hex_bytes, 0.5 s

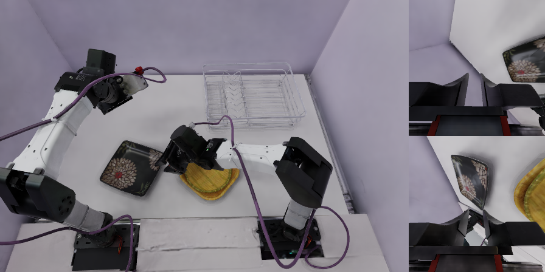R -131 743 332, -65 70 28, 67 71 -22, 38. L -308 594 491, -11 80 59, 51 56 -65, 31. Camera 852, 2 85 52, 100 -2 0

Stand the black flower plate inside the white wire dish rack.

7697F083F82D7BD82B904800800800800800800A5A
